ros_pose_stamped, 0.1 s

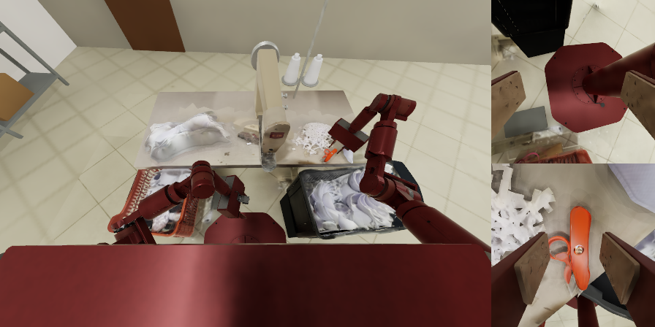R 499 -450 43, -1 0 -100, -77 -64 1, 39. L 214 2 29, -23 -46 -86, -97 17 17, 74. Base. Head 0 63. Camera 81 0 703, 45 0 -89, 0 -100 0
right_pose: {position: {x: 0.4992, y: -0.4496, z: 0.0431}, orientation: {x: 0.905, y: -0.425, z: -0.004, w: 0.001}}
right_gripper: {position: 0.0387}
left_pose: {position: {x: 0.2141, y: 0.0023, z: 0.0285}, orientation: {x: 0.636, y: -0.724, z: 0.100, w: 0.248}}
left_gripper: {position: 0.0740}
base: {forward: 0.0000, left: 0.0000, turn_left: 0.000}
head: {pan: 0.000, tilt: 1.100}

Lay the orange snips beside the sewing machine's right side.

right_pose: {position: {x: 0.4998, y: -0.4521, z: 0.0430}, orientation: {x: 0.905, y: -0.425, z: -0.004, w: 0.001}}
right_gripper: {position: 0.0376}
left_pose: {position: {x: 0.2143, y: 0.0024, z: 0.0283}, orientation: {x: 0.636, y: -0.724, z: 0.100, w: 0.248}}
